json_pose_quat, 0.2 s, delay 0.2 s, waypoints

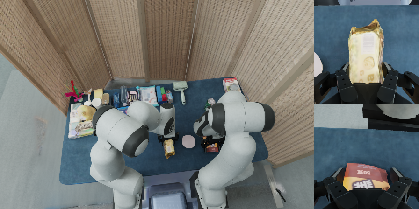R 202 -301 17, -52 -9 -85, -16 99 0, 85. L 240 -9 60, -35 -2 -94, -8 100 1, 57. Camera -147 45 1253, 50 1 -87, -3 -100 -3
{"right": {"position": [0.202, -0.301, 0.017], "rotation": [0.275, 0.079, -0.958, 0.022], "gripper": 0.085}, "left": {"position": [0.240, -0.009, 0.060], "rotation": [0.177, 0.038, -0.984, 0.004], "gripper": 0.057}}

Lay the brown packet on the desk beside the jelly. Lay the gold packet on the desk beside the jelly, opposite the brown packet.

{"right": {"position": [0.201, -0.300, 0.017], "rotation": [0.276, 0.074, -0.958, 0.021]}, "left": {"position": [0.243, -0.014, 0.033], "rotation": [0.174, 0.038, -0.984, 0.006]}}
